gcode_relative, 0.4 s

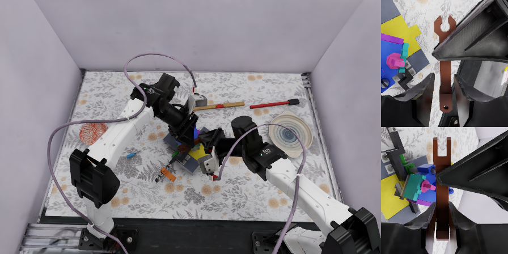R 310 -16 204, 20 86 -47, 48 33 81, 16. L 303 18 206, -18 -73 -66, -74 -34 58, 28. Camera -5 10 909, 46 2 -89, 2 -100 0

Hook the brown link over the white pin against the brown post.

T1 G91 G1 X0.0 Y0.0 Z0.0 A0.0 B0.0 C0.0 S0.0
T2 G91 G1 X3.7 Y16.4 Z13.5 A0.1 B0.2 C-0.1 S35.7
